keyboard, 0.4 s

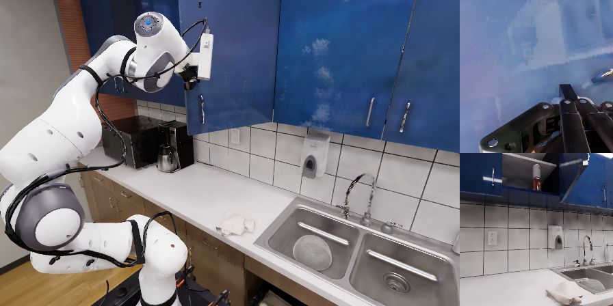R -123 73 915, 18 43 88, -5 90 -43, 0. Camera 856, 0 37 93, 100 0 0

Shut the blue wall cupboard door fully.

> a23 w42 i1 e1
